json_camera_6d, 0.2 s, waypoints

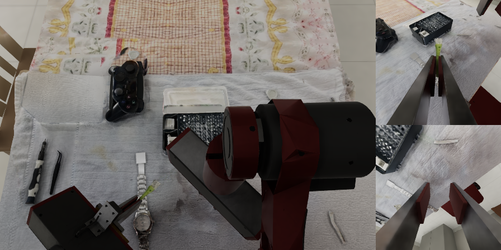R 43 125 479, 1 39 92, 70 66 -28, 29. L -101 146 498, 51 -25 82, 74 62 -27, 3. Camera 624, -1 -38 -92
{"right": {"position": [0.043, 0.125, 0.479], "rotation": [0.715, -0.647, 0.264, 0.699, 0.657, -0.283], "gripper": 0.029}, "left": {"position": [-0.101, 0.146, 0.498], "rotation": [0.442, -0.742, -0.505, 0.736, 0.622, -0.269], "gripper": 0.003}}

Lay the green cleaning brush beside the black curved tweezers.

{"right": {"position": [0.158, 0.147, 0.479], "rotation": [0.389, -0.851, 0.353, 0.921, 0.356, -0.157], "gripper": 0.029}, "left": {"position": [-0.209, 0.125, 0.538], "rotation": [0.141, -0.884, -0.445, 0.974, 0.203, -0.095], "gripper": 0.000}}
